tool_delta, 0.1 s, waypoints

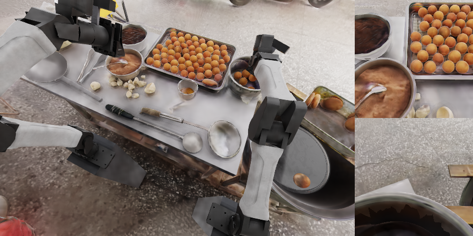R 383 594 529, 59 63 51, 66 -2 -75, 43. L -219 422 481, 29 67 68, 92 1 -40, 42. Camera 946, 0 89 45, 100 0 0

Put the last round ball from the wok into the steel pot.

R519508476500500500501 L501500500500500500499
